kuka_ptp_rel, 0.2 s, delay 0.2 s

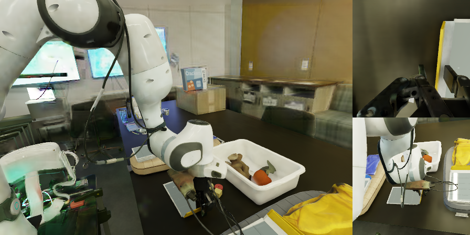R joints -8 45 6 -119 -16 164 9, 549 2 23, -1 0 -100, -3 100 0, 32. Camera 299 -452 546, 34 89 -29, 92 -38 -7

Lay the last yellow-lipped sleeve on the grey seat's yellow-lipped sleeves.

PTP_REL {A1 -0.19, A2 -0.29, A3 0.15, A4 -0.11, A5 0.03, A6 -0.18, A7 -0.10}
GRIP(0.0)
